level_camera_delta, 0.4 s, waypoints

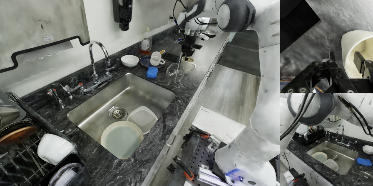R 371 442 939, 1 100 -3, 27 -3 -96, 38. Camera 542, 4 66 75, 100 -7 0

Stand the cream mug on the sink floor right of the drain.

R500500499500500500462
